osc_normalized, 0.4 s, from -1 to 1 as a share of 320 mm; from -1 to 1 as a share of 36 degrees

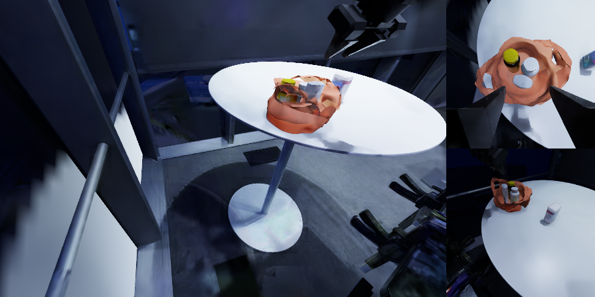R 460 47 198, 51 -5 -86, -10 -100 0, 61. Camera 213 535 279, 64 -44 -63, -54 -84 4

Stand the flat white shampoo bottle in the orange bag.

done
